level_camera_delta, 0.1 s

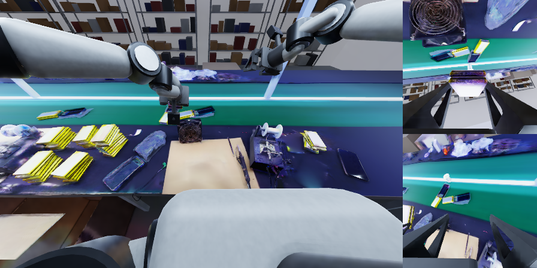R 226 159 535, -34 63 70, 94 25 24, 85. L -112 252 438, -18 72 67, -98 -14 -12, 60. Base. Camera 494, 0 72 70, 100 0 0

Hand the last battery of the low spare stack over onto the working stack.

R500500500500500500501 L446502486494500496459 B500500500
